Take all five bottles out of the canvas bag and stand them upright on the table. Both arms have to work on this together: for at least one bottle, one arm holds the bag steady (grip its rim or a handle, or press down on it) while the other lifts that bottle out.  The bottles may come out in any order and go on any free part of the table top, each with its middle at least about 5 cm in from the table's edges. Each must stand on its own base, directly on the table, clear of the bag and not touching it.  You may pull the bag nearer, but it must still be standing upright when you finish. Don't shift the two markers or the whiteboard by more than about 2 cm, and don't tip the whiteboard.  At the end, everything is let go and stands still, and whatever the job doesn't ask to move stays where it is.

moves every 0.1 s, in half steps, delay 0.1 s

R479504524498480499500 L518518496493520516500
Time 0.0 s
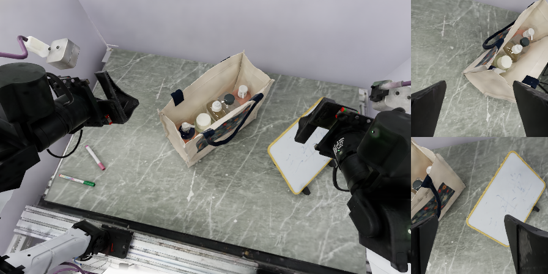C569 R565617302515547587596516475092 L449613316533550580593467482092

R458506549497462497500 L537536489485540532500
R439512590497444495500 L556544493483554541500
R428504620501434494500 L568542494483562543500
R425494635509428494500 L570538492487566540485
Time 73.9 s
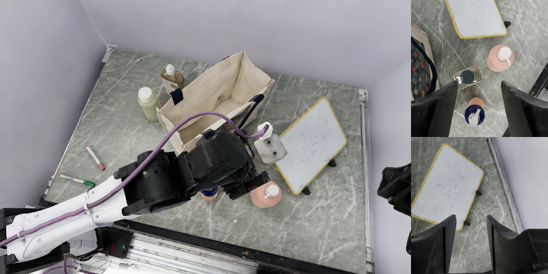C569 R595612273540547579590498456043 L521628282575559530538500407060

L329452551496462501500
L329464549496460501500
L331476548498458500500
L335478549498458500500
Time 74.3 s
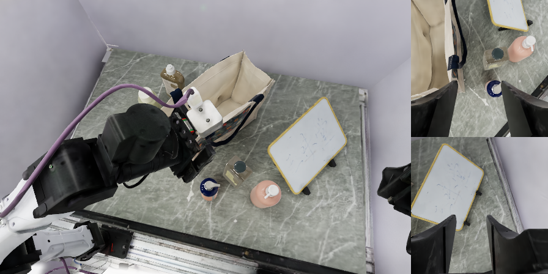C569 R595612273540547579590498456043 L495616290571555544554499416060

L342482546502456500500
L350482542503458497500
L370490533504462499500
L386494531504466499500
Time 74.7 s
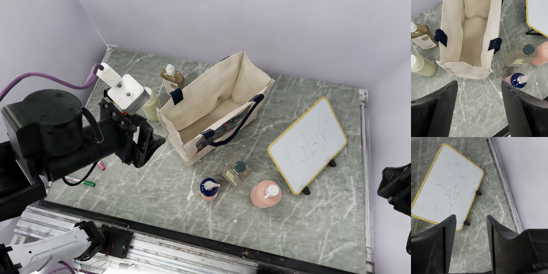C569 R595612273540547579590498456043 L472609296562551559570499428060

L417502524502474501500
L437512521501480504500
L467518516499488504500
L484522512497494505500
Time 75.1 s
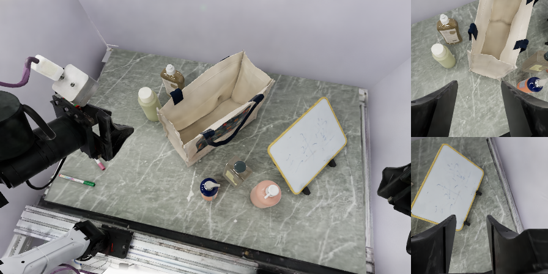C569 R595612273540547579590498456043 L455605300552546572581500442060

L496520511495496505500
L498518511495498503500
L498518511497498503500
L500516510
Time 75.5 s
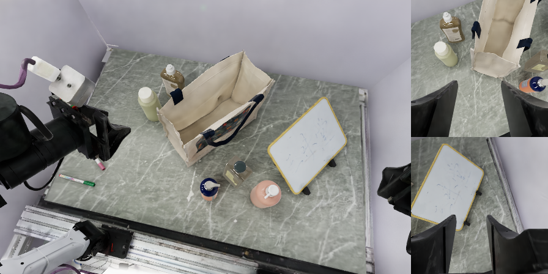C569 R595612273540547579590498456043 L454605300551546573582500443060

L500516510
L502508508
L502504508
L503502505
